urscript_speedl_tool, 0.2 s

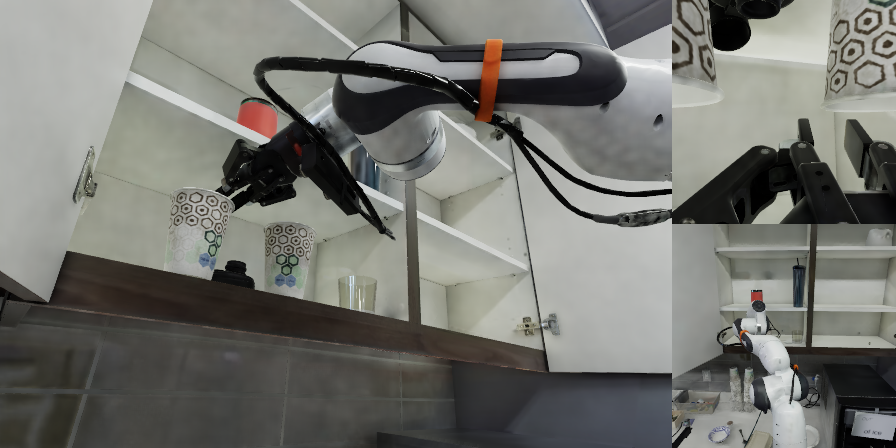R -177 -257 517, -80 44 40, -46 -3 -89, 29. Camera 542, -2 -40 92, 100 -4 0

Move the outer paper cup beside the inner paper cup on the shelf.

speedl(in_tool([0.026, 0.001, -0.139, 0.00, 0.00, 0.00]), a=5)
rq_move(175)
